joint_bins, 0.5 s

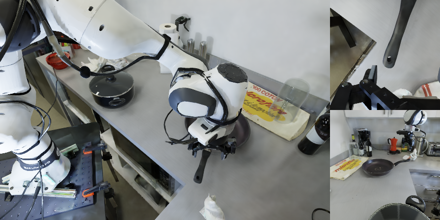R joints -4 17 -18 -112 7 128 87, 569 -217 196, 0 1 -100, 92 -39 0, 88. Camera 322 -529 779, 21 69 -70, 96 -29 0

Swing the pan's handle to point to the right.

139 133 128 127 130 134 166 255
